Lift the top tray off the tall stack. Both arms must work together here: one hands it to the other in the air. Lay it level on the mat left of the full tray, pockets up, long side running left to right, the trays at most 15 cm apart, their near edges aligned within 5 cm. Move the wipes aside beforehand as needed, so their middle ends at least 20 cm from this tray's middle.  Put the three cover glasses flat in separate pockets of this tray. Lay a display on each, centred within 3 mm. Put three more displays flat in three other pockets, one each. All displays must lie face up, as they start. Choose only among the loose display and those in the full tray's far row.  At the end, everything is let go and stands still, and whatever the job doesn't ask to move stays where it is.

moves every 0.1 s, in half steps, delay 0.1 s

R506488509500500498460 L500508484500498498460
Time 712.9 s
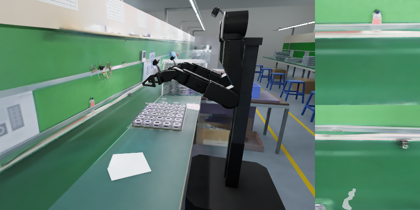C519 R515557628410536525527498596099e630569607 L483555516410535524526501596099e592569475

R512480516501498494460 L504518466501496494460
R517460527501496496460 L503528442500492490460
R519444537503496497471 L507542424497490486476
R521442544505498497487 L510548422499490486492
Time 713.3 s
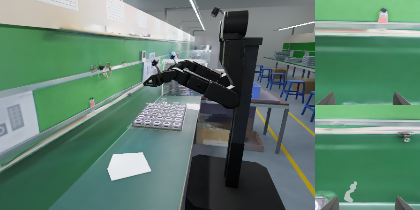C519 R518555630412542523525501597043e630568610 L482557510410537522523499597045e593568473

R521442538505496497500 L509546424499490486500
R524442540505498495500 L509546424498488484500
R524440541505498495500 L509544424499490486500
R513454528 L509532451498494490500
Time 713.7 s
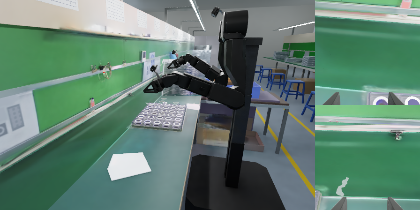C519 R522546637414547520523500597034e630566619 L483564496411544516516497599040e596567468

R515456529506498499500 L510534446497492488500
R522460530500496492500 L508536440499492488500
R526442547505498495500 L510544422499490486500
R514454534508498500500 L509536444499494488500
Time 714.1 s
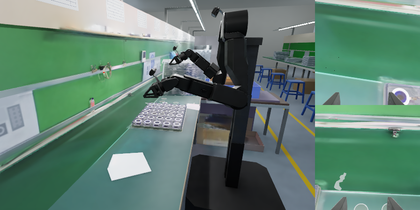C519 R526539642416552518521501598034e629563627 L483568486413549511510496599040e598565464

R518464531505498497500 L510534448497494488500
R524470533502496491500 L510536440499492488500
R529454553507500494500e523450581 L512542421499488486500
R519466535505500497500e525454570 L511534444500492490500
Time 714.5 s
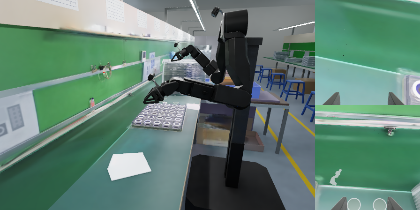C519 R530533648418555515519501598034e630558635 L483573475416554506505496600040e599564460

R522482534508496492500 L510532448500494490500
R528494532502494489500 L510538440501492487500
R540494556504500489500 L512542419498490484500
R529498543502500491500e552442553 L511534444499494488500
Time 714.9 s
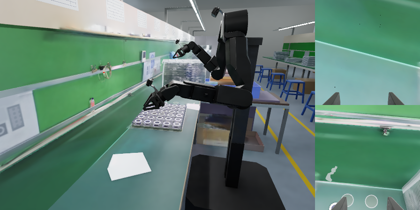C519 R534528654419557514516499599034e635550646 L484578465419559502499495600040e599562456

R527508545502500489500e557434556 L512532446498494490500
R536514547504494483500 L512536439499492488500
R542512562500500484500 L514542421499488486500
R528508547500504490500 L511530444500492490500
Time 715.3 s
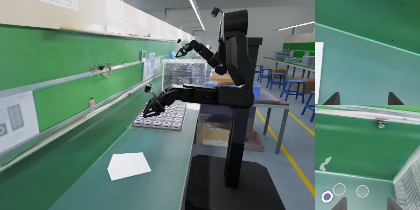C519 R540527661422561511513499599034e644540654 L484584454423563498494496600040e599560452

R528508547502502489500e545440532 L512532448502494489500
R534508547501496487500e554428536 L512534439501492487500
R547510569506500482500 L511540417498488484500
R526504547500502492500 L510526446500492490500
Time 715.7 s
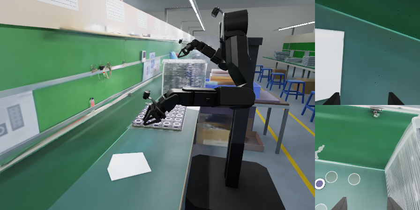C519 R546528669425566510511498599034e652531659 L485589443427568494488496599040e598558449

R527510543498500490500e529454518 L508526449500492492500
R532506550499496488500e534440523 L506528441502492489500
R543506570504500483500 L506534421501490487500
R526502547500502490500 L499516445501492494500
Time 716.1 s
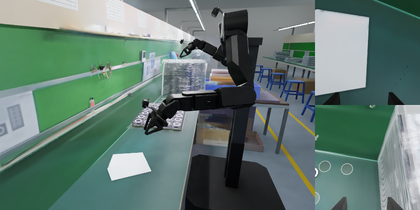C519 R551528677429570507509499600034e658524662 L487596433433574490482497598040e597556445

R527506545500502490500 L499516451501492494500
R534504547500498490500e524450513 L499522445502492491500
R542504566499502486500e527438516 L500530424502488489500
R530504548501500487500 L499516445501492494500
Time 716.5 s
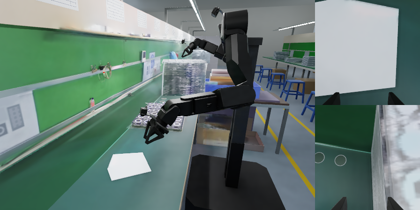C519 R557529685432573505508500600034e662518663 L488601422438577486477499597040e594554441

R525502545500500492500 L499518451502492493500
R533506545500498490500 L499524443502492491500
R539504561499502488500e513448513 L499526428502490489500
R525502543500502492500e510450514 L501514451501492494500
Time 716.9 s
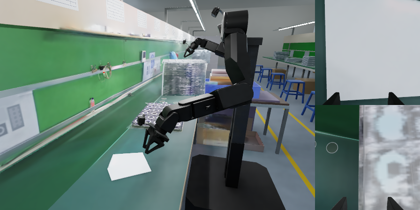C519 R563529693436576504506500600034e664512664 L488605411443581483472500596040e590551438

R524506540501500487500 L499520469503494495500
R523506536500498492500 L498524474
R527506543500502492500 L499526471503496495500
R523506536498502492500 L500520473501496496500
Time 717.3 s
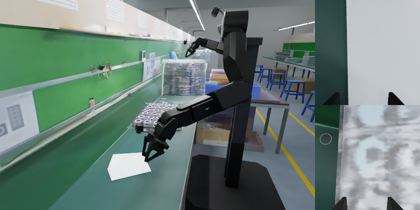C519 R567530699439579503505500600034e665506666 L488610404446582482469500595040e586549436

R511502522e502466510 L495508489
R509502519e502468510 L497510495
R512506516503498495500 L495512495
R510508516 L496514493
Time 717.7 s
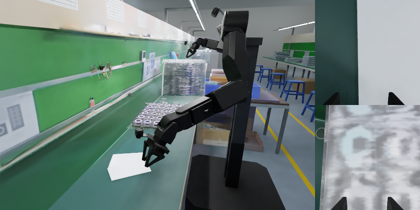C519 R569531703441581502505501600034e666503667 L488612402447583481467500595040e583548435

R510510516 L496512493
R512512516 L496512491
R512512516 L496510493
R511512514e501484504 L496508493
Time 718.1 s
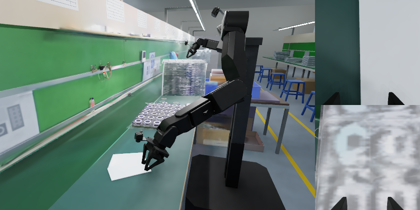C519 R570532705440580502504501600034e666503667 L488616401447583482467500594040e581547435

R509508510e501484504 L497502497
R508504506501500494500 L495498497
R499496506 L495494497
R499496506 L495494497
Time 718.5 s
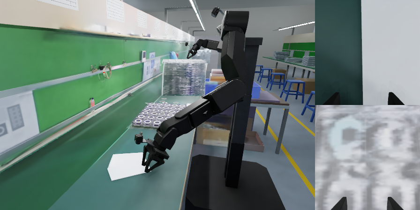C519 R571533706441580502505501600034e667502667 L488617400447583482467500594040e580547435

R501498506 L496494499
L496494499
L494496499
L494496499
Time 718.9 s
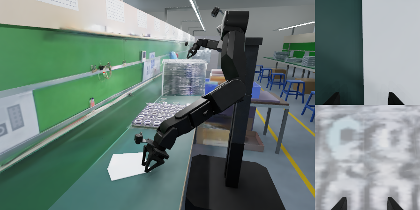C519 R571533706441581503505501600034e666501667 L488616400447583482467500594040e580547435

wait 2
L504502501
hold
L503508503
L505514503
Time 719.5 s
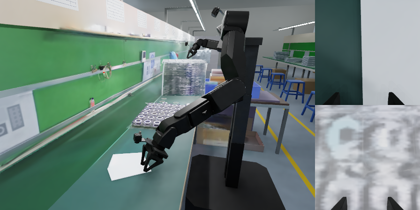C519 R572533706442581503505500600034e666501667 L487616400447583482468500595040e580547435

L508516506
L506518507
L504516507
L506518509
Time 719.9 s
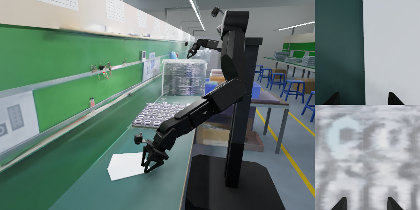C519 R572533706442581503505500600034e666501667 L488617399447582481468501595040e580547435

L502516510
L500520510
L498520511
L500520510
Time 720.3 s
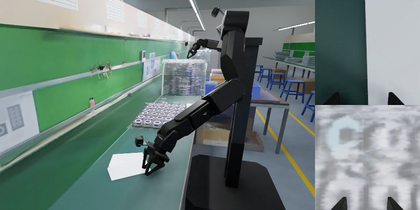C519 R572533706442581503505500600034e666501667 L488620399447582481468501595040e579547435

L500520510
L500500500500500500500
L500500500
hold
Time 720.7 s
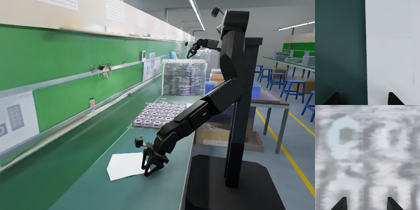C519 R572533706442581503505500600034e666501667 L488620399446582481468501595040e578546435

L501502504
L501504504500500502460
L501504504500500502460
L502504501500500500475
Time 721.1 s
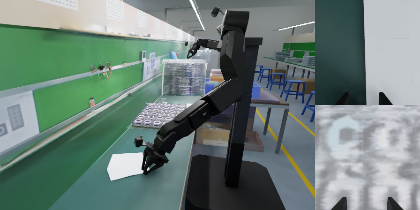C519 R572533706442581503505500600034e666501667 L487620399446582481468501595016e578546435

L502504501500500500492
L502502501500500500492
L502502501500500500492
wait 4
R499506496
R499512494
R500514492
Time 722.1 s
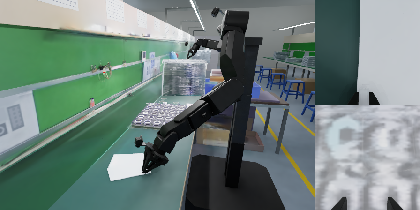C519 R571533706441581503505500600034e666501667 L487620399445582481468501595008e578546435

R502518489
R501520487
R501520487
R501522487
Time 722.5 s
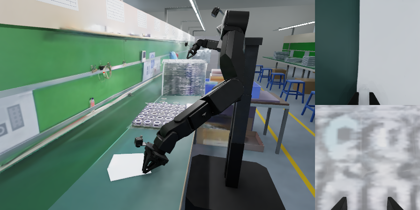C519 R571534707442581504505499600034e666501667 L487620399445582481468501595008e578547435

R501526487
R502524489
R502524489
R502524491
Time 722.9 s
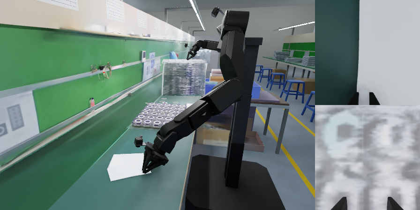C519 R571537706442581504505499600034e666501667 L487620399445582481468501595008e578547435

R504522491
R502522493
R501524494
R502522491
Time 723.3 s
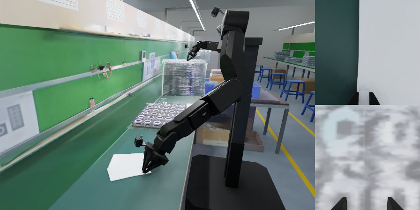C519 R571539706442582504505499600034e666502667 L487620399445581481468501595008e578547435

R502520493
R501522496
R503522495
R500500500500500500500
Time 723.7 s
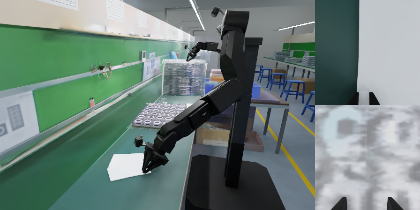C519 R571540705442581504504498600034e666502667 L487620399445581481468501595008e578547435

hold
hold
R500504498
R500504498498500500466
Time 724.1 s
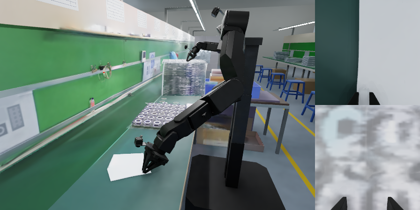C519 R571540705442581504504498600034e666502667 L487620399445581481468501595008e578547435

R500502500500500502466
R500502500500500500482
hold
hold
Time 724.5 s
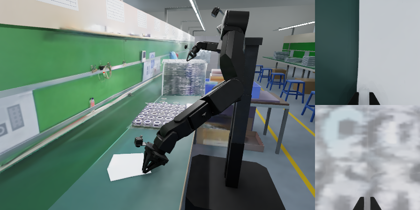C519 R571540706442581504503498600005e666502667 L487620399445581481468501595008e578547435

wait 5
R498500500 L502494500
R498496500 L504488499500498500492
R498494500 L514486489500488500492
R497492503 L524488478502478500492
R497488503 L529494468502472500492
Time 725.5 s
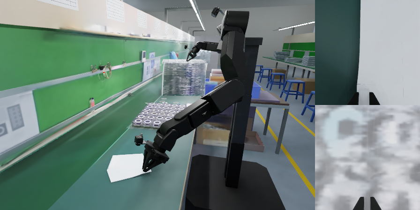C519 R570540706442581504503498600005e666502667 L488618398447582477462501593008e580548436

R497484503 L530498460500466502492
R497482503 L533500457502462501492
R497480503 L532502462502462500492
R497474503 L528500461502464500492
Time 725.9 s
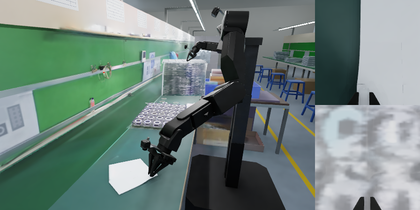C519 R571540705442582503504499600005e666502667 L495617389455582465440502580008e582550438

R495470503 L524498461502464501492
R494466501 L519496460503462503492
R493460504 L522500462502462501492
R490456500 L526504461504462501492
